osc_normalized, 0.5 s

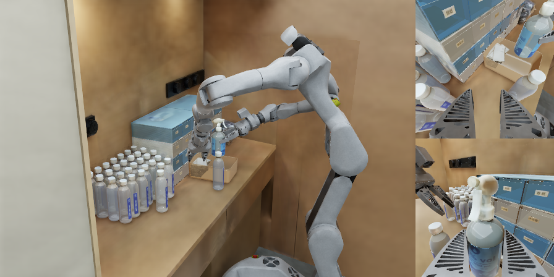R 350 -315 223, 83 45 -34, 47 -88 0, 76. L 434 -87 196, 19 -58 -79, -95 -31 0, 61. Camera 124 1776 991, 13 -93 -34, -99 -14 0

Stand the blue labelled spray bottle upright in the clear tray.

[-0.077, -0.065, -0.429, 0.000, 0.000, 0.000, 0.42, 0.000, 0.000, 0.000, 0.000, 0.000, 0.000, -0.01]
